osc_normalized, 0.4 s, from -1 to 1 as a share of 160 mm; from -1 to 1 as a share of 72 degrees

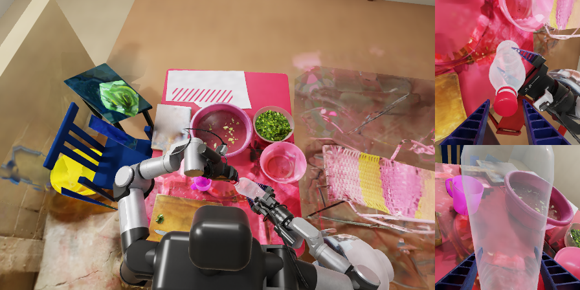R 332 -174 175, 68 63 -37, 73 -56 40, 73. L 325 -75 334, 4 -54 -84, -12 -84 53, 45. Camera 15 -11 1331, 43 1 -90, 5 -100 1

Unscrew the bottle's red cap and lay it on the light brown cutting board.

[0.000, 0.000, 0.000, 0.001, 0.003, 0.000, 0.03, 0.002, -0.005, -0.009, -0.002, 0.003, -0.001, 0.76]
